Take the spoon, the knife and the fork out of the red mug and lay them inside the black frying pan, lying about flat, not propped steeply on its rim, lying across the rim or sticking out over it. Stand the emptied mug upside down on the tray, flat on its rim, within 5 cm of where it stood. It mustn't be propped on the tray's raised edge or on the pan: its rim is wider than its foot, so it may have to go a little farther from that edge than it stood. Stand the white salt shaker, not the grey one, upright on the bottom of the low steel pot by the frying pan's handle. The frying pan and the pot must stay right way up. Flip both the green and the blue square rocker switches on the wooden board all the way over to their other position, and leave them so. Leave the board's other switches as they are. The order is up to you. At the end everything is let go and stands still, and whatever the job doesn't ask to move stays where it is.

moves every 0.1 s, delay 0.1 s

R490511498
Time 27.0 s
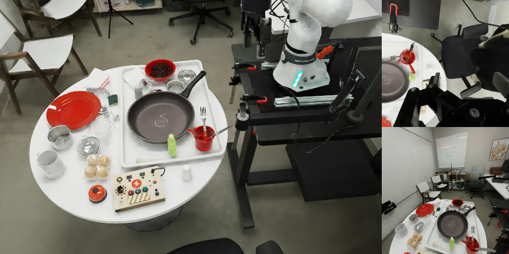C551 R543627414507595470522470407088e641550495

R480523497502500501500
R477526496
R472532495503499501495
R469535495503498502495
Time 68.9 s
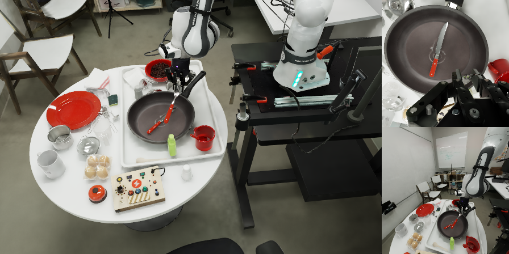C551 R484724479489597479594503465024e545566501

R458546513484511504490
R457546514484511505490
R457546513484511505490
R458548513484511505490
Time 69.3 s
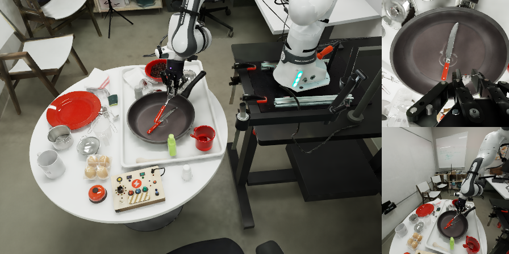C551 R476734484484593468589500454024e541580517

R460550513484511505490
R462549511485510504490
R469539507488507504490
R474536504491504504490
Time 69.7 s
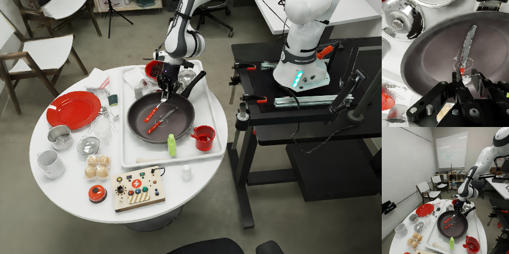C551 R468746489477588459583495444024e541596530

R479533501493502503490
R482530500494501503490
R484528500495501502490
R487522500496500502490
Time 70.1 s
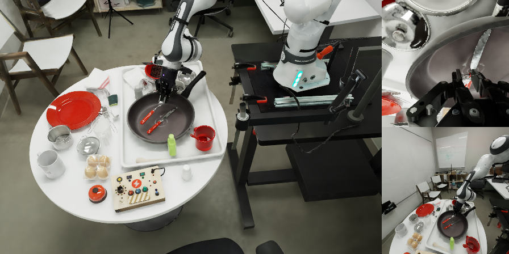C551 R464753490475586455581493441024e541607534

R489519500497500502490
R491518500498499502490
R493517500498499502490
R493518500498498502490
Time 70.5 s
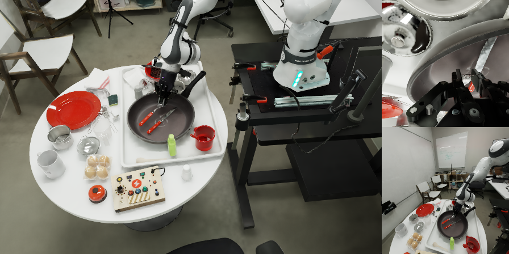C551 R463757490474585454580492440024e541611534

R494516500498498502490
R494517501
R495517501
R495515501
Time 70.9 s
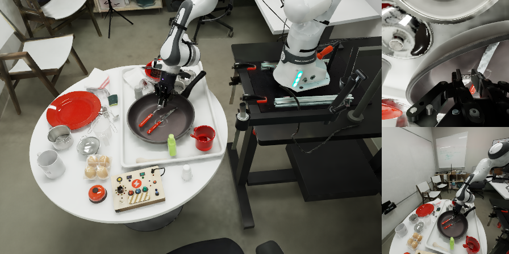C551 R462759490473585454580493440024e540613534

R496513501
R496511501499498501520
R496510502499498501520
R496510502499498501520
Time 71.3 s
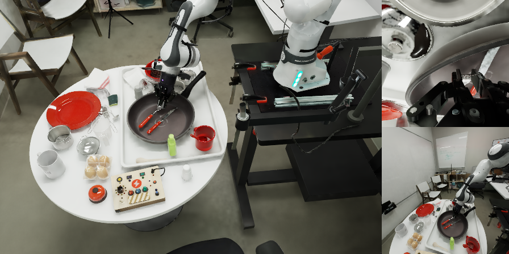C551 R462760490473584453580493440028e540615534

R497510501499498501512
R498509501
R499508501
R499505501
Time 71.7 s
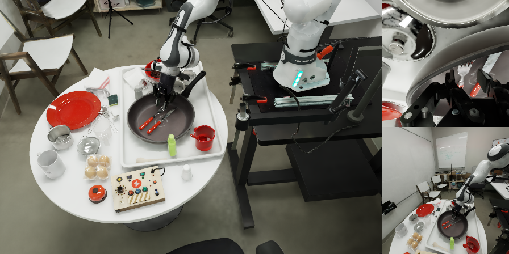C551 R461762490473584453581493442044e540617535

hold
hold
R500497500
R500497500
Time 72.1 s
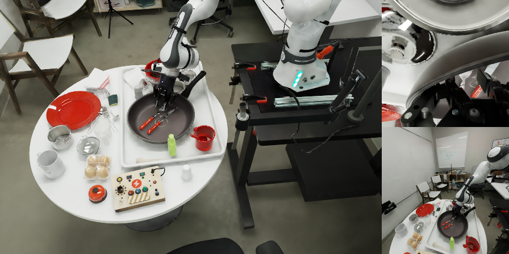C551 R461763490473584452581493442044e541618535

R500497500
R500497500
R500497500
R500497500
R500497500
R500498500
R501498500
R502499499
R502499499
R502499499
R502499499
R502499499
R502499499
hold
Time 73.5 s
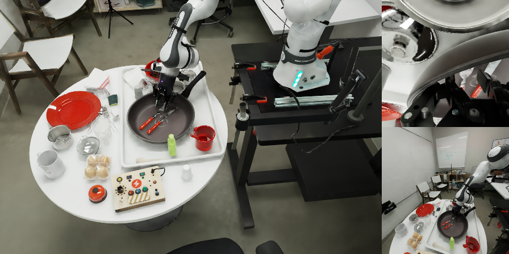C551 R461762490473584452581493442044e541618535

hold
hold
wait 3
R500484500
R501468499
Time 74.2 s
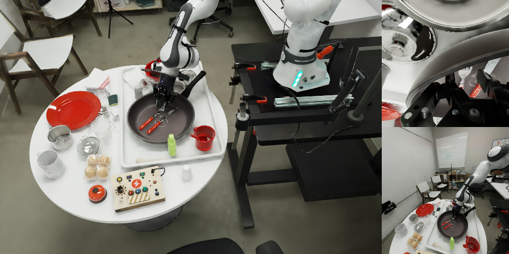C551 R461762490473584452581493442044e541616535

R510453487502500499500
R520445475505498498500
R528451466507497498500
R533461463509497497500
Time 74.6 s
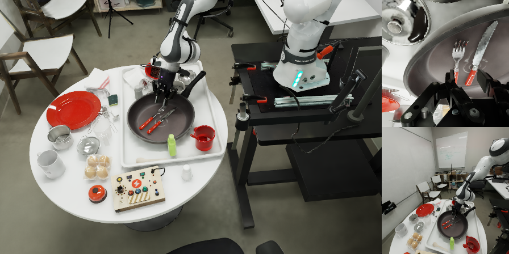C551 R463751486474584452582493443044e541608534

R533470463509497497500
R524481475507498498500
R522483477507498498500
R521483477507498498500
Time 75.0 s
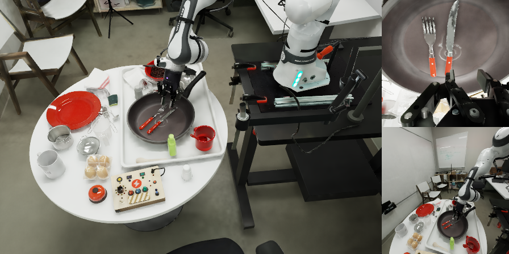C551 R472743474478588457584494445044e539595527

R523481473508498498500
R517484480507498499500
R517482477508498499500
R518481477508498499500
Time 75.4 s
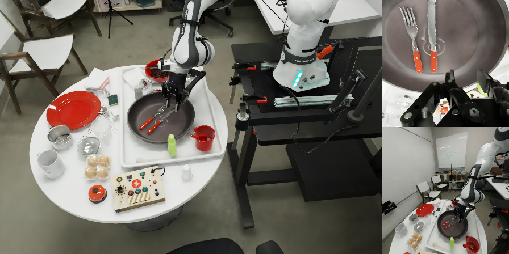C551 R478738466481590460585494447044e538589520

R521480473509498499500
R516484480507498499500
R516482478508498499500
R517481477508498499500
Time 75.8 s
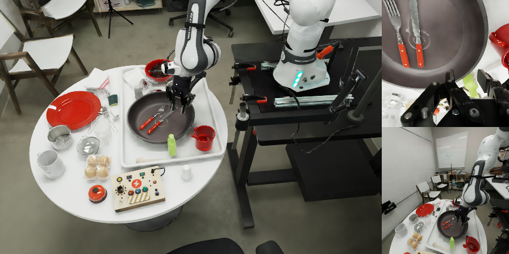C551 R485734458484592465586495449044e537582510

R520479474509497500500
R514483480507498500500
R515481477507498500500
R516481476507498500500
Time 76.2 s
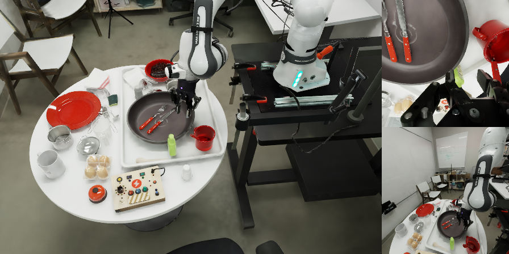C551 R491730450487594470587496451044e537574498

R519479472508497500500
R514483478506498500500
R515484474506497500500
R515486475506498499500
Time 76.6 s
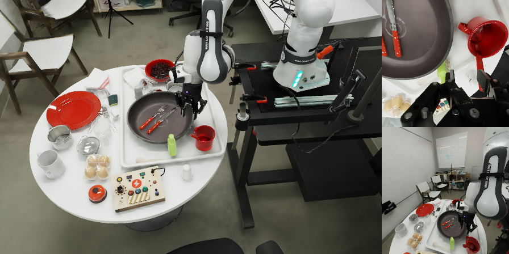C551 R497725442489596475588498453044e540568486

R515489475506498499500
R514490474505498499500
R510491480504498499500
R505499486
